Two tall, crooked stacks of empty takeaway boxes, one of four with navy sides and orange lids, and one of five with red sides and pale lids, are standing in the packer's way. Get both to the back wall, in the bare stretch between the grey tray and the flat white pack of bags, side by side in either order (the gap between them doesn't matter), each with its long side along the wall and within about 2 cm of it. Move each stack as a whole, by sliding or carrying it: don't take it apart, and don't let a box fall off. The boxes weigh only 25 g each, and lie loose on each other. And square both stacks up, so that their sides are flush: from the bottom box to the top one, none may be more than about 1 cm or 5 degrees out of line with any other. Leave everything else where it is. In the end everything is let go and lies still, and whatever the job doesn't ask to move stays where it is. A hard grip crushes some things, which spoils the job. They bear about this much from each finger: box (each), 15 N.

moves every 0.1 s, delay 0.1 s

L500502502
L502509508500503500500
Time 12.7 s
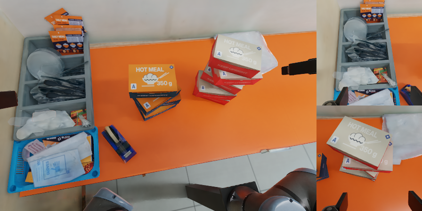C567 R600591320493589545599499517087 L424587290491586550599502514088

L504519517501506500500
L509532528501510500500
L516546538502514500500
L526560547503518499500
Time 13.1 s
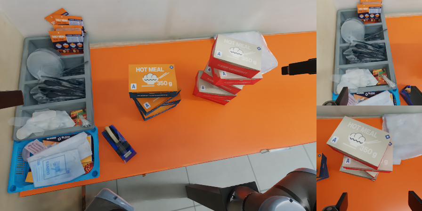C567 R600591320493589545599499517087 L425591294493586550599502510088

L538574552503522499500
L552586553504525499500
L568595550504527499500
L557575537503521499500
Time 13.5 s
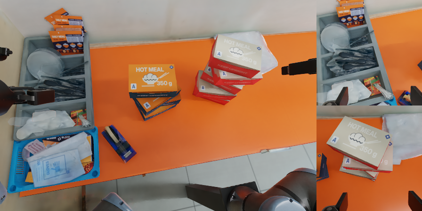C567 R600591320493589545599499517087 L432607306503585553600501493088

L569579530503522499500
L581584520503524499500
L597592511504527498500
L580574505503522499500
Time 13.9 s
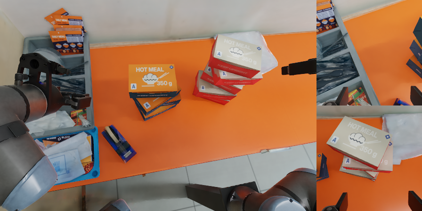C567 R600591320493589545599499517087 L449627314514583553597501474088

L588575494503523498500
L593574482503523498500
L600576470503525498500
L580559472502519498500
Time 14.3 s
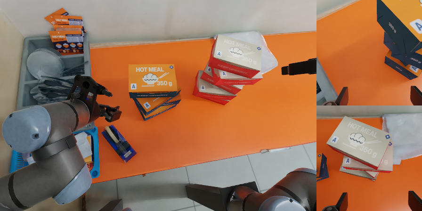C567 R600591320493589545599499517087 L470646313525582552590500455088

L579556463502519498500
L576551457502519498500
L574548451502519498500
L568542449502518498500
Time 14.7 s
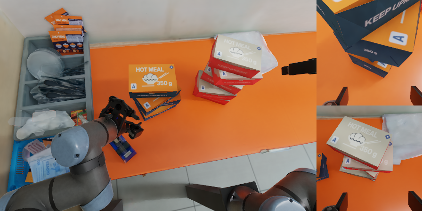C567 R600591320493589545599499517087 L490661305535580548581500441088

L557534453502515499500
L542524463502511499500
L527515475501508499500
L516509486501505499500
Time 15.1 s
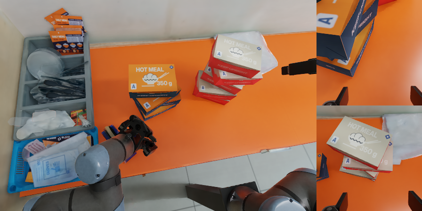C567 R600591320493589545599499517087 L504670294542579544572500431088

L508504493
L504502497
L502501498
hold
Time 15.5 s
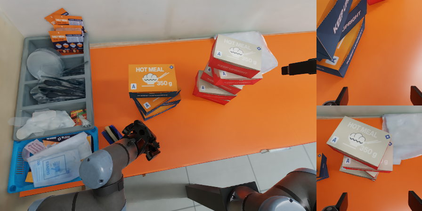C567 R600591320493589545599499517087 L507671291544579543570500429088

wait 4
R497505503
R489518510500502499500
R477539519500504499500
R463564528501506498500
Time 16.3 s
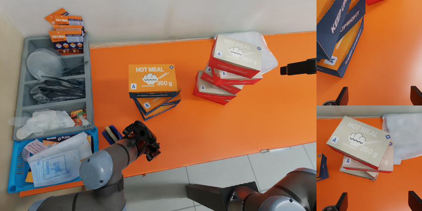C567 R599593321493589545599499516087 L507671291544579543570500428088

R451589532502508498500
R441610531504510497500
R452590522504508498500
R450600514505509498500
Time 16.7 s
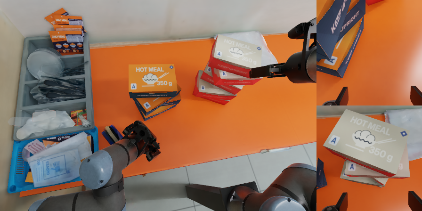C567 R589612328498589546599497510087 L507671291544579543570500429088

R452607504507509499500
R453617495509510499500
R464594493508508500500
R471592485510508501500
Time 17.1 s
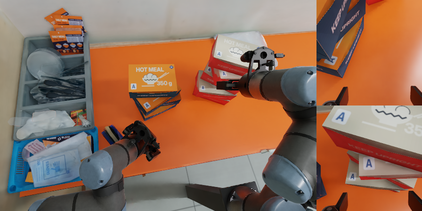C567 R577637331503586550600496502087 L507671291544579543570500429088

R480586479511507502500
R487582475512507503500
R494573474512506503500
R499559477511505503500
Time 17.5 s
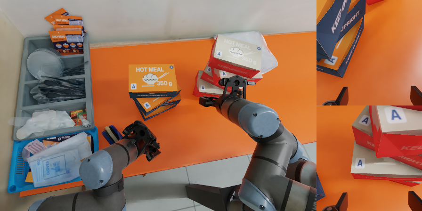C567 R571659326505582557600497496087 L507671291544579543570500429088

R502541482508504503500
R503525488506502502500
R502514493503501501500
R501507497
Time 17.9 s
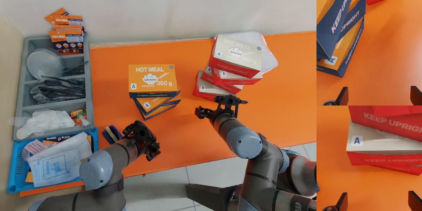C567 R571670322506577563600499492087 L507671291544579543570500429088

R501503499
hold
hold
hold
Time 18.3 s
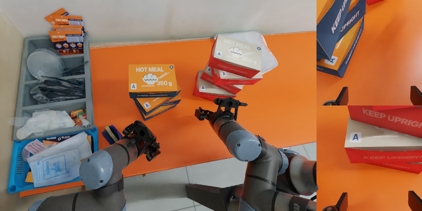C567 R571671321506577564600500492087 L507671291544579543570500429087

hold
R503502502501500500500 L503502505500492500500
R506505504 L506504509501485500500
R510507505502500500491 L509507514502478500491
R512509507502500500491 L511509516503474500491
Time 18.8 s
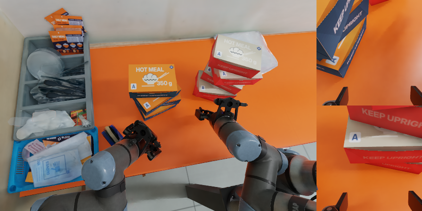C567 R572672322506576564600500492087 L508672292542579546574500432087

R513509507502500500487 L512509517503471499487
R514510508503500500487 L513509518504470499487
R514510508503500500491 L513509518504469498490
R515510508503500500492 L513509518504469499491
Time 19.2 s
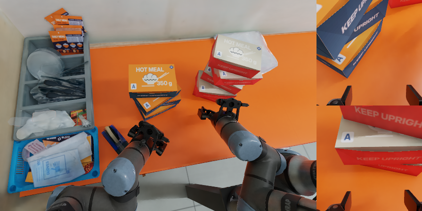C567 R574674323505575566600500492076 L510674296530578556587502451077

R515509508502500500495 L513509518504469499495
R515509508502500500500 L513509518504469499500
R514509508 L513509518504470499500
R514510508502500500500 L512509518505470499500
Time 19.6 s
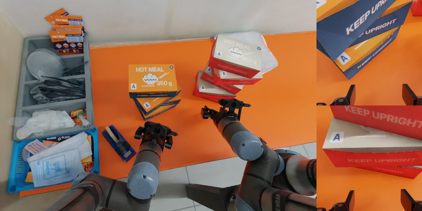C567 R578676325505574567600500492070 L513676301515576564597502475069

R513510509 L512509518505470499500
R513510509503500500500 L512509518504469499500
R512510510 L511510518504469499500
R512510511 L511510518504469499500
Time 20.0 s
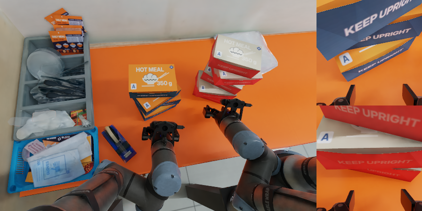C567 R581679327505572569600500492070 L516678305498573568600502501070

R510510513502500500500 L508511519503473499500
R509510514 L507511519503477500500
R506509515 L503511520502484500500
R504508516 L499510520501490500500
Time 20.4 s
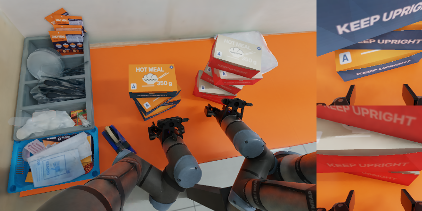C567 R584681330506571570600500492070 L518681310483571568597500524070

R502506518 L496508521501495500500
R501504520 L494506522
R500502521 L493504522
R499501522 L493502523
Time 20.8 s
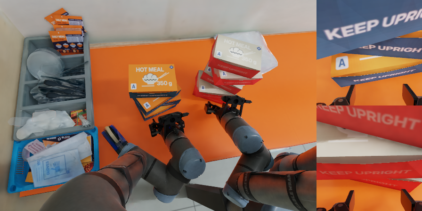C567 R585683334506571570600500492070 L518682315479571567595500530070

R499500523500499500500 L493502523
R498500523500498500500 L493501524500501500500
R498500522 L493501523
R497500522500497500500 L494501524
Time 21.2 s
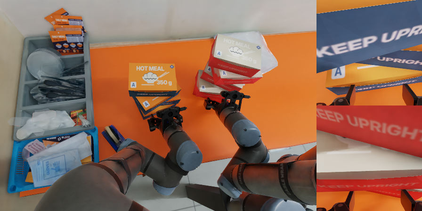C567 R585683339505571570600500493070 L516682320479571568595500530070

R497500522500497500500 L494501524500502500500
R496500523500496500500 L494501524
R496500522500496500500 L494502523
R496500522500496500500 L494502523500502500500
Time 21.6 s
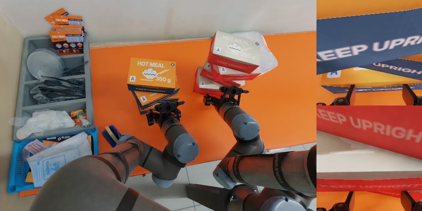C567 R584683345504571570600500495070 L515682326480571568596500529070

R496500522501496500500 L494502523
R495500523501497500500 L494501524500502500500
R495500523500497500500 L494501524500502500500
R495500522500497500500 L494501523500502500500
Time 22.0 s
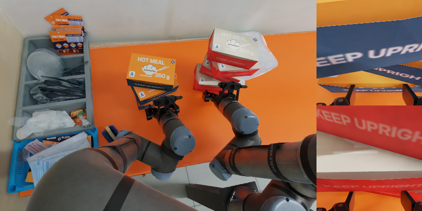C567 R583683350501571571600500498070 L514683332481571568596500527070

R495500522500497500500 L495501523499502500500
R495500522500496500500 L495501524499502500500
R494500522500496500500 L495501524499502500500
R494500522500496500500 L494502524499502500500
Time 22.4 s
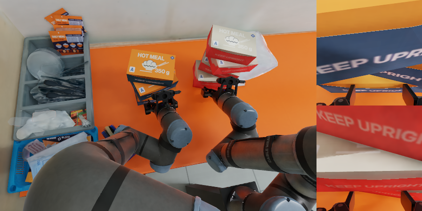C567 R582683355500571571600500501070 L513682337482571568597500525070

R494500522500496500500 L494502524500502501500
R494500521500497500500 L495502523
R494500521500497500500 L495502523500502501500
R494500522500497500500 L495502523
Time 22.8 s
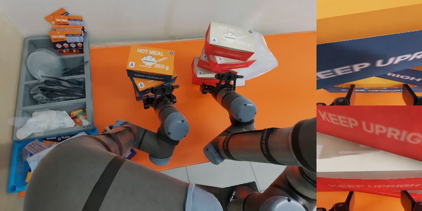C567 R581683360497570571600500504070 L512682343483571569597500524070

R494500522500496500500 L495502524500502500500
R494500522500496500500 L495502524
R493500522499496500500 L495502524500503500500
R493500522499496500500 L495502524
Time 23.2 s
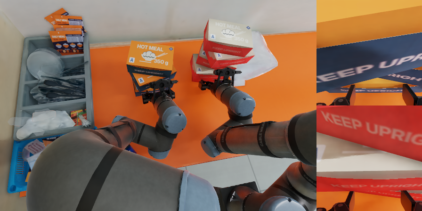C567 R579683365495570571600500507070 L511682349484570569597500522070

R493500522499496500500 L495502524
R494500521500497500500 L495502523
R494500521500497500500 L495502523499502500500
R494500521500497500500 L495502523
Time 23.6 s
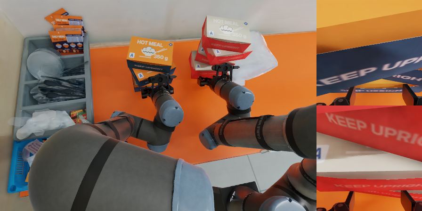C567 R578683370493571570600500510070 L510682355485570570598500521070

R494500521500497500500 L495502523
R493501522500497500500 L495502523499502500500
R493501522500496500500 L495502524
R493501522500496500500 L495503524500502500500
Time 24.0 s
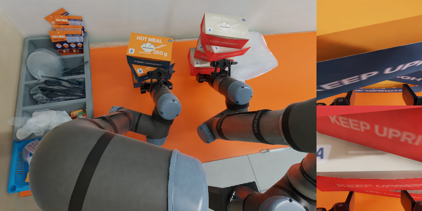C567 R576683375491571570599500512070 L509682360486571569598500519070

R493500522500496500500 L495503524
R494500521500497500500 L495503522500502500500
R494500521 L495502523
R494500521 L495502523
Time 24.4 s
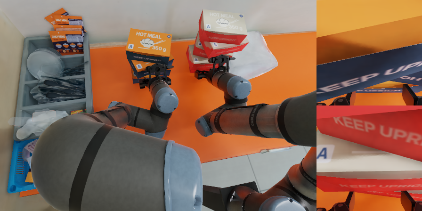C567 R574683380489571570599500515070 L508682366488570570598500518070

R493500522501499500500 L495502523
R493500521 L496502523
R493500522503499501500 L496502523501500500500
R494500522503500501500 L496503524502500501500
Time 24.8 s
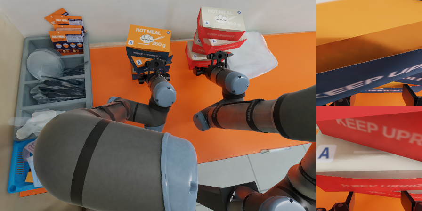C567 R573683385489570570599500516070 L507682371488570570599500517070

R494500522504500501500 L495503524503500501500
R494500523505500501500 L495503524504500501500
R494500523505500501500 L495502525505500501500
R494500523505500501500 L495502525505500501500
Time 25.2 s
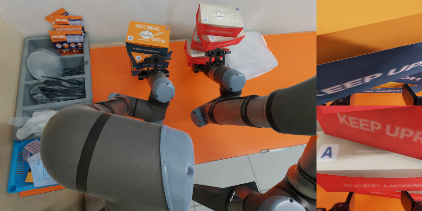C567 R571683390488568572599500516070 L506683377488569572599500517070

R494499522505500501500 L495502524505500501500
R494499522505500501500 L495502524505500501500
R494499522505500501500 L495502524505500501500
R494499523505500501500 L495502524505500501500
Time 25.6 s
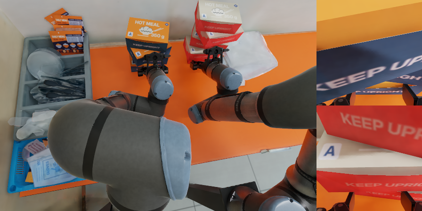C567 R570683396487565575599500516070 L505683383488565575599500516070

R494500523505500501500 L495502524505500501500
R495500523505500501500 L495502524505500501500
R495500522505500501500 L495502524505500501500
R496500517504500500500 L495502518503500501500
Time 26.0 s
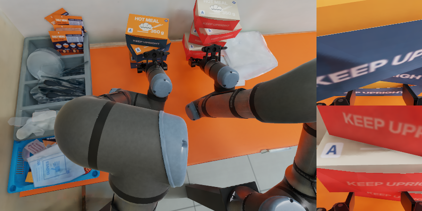C567 R568683401487561578599500517070 L504683389487562577599500516070

R497499516503500500500 L496502517503500501500
R497499515 L496502515503500501500
R497499515502500500500 L496502515503500501500
R497499515502500501500 L496502515503500501500
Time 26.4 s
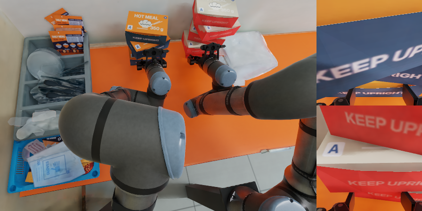C567 R567683405487559580599500517070 L503683393487560579599500516070

R498500513 L496502513
R498500512 L497502512
R498500511 L497502512
R498500511 L497502511
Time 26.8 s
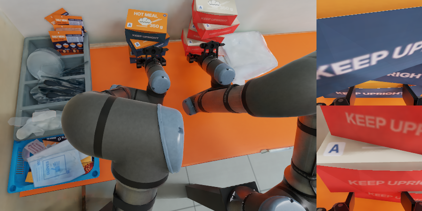C567 R567683408486558580599500516070 L503683397487558580599500516070

R498500510 L497502510
R498500509 L497503509
R499500509 L498503508
R499500508 L498503508
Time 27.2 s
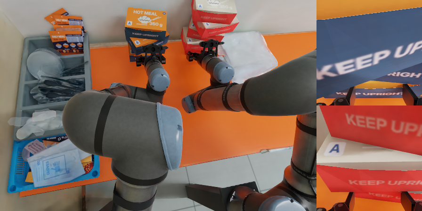C567 R566683410486558580599500516070 L502682399487557581599500516070

R499500507 L498503507
R499500506 L498503506
R499500506 L498503505
R499500505 L498503505
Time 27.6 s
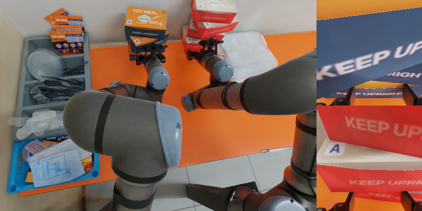C567 R566683412486558580599500516070 L502682401487557581599500516070

R499500505 L498503505
R499500505 L499503504
R499500505 L499503504
R500500505 L499503504
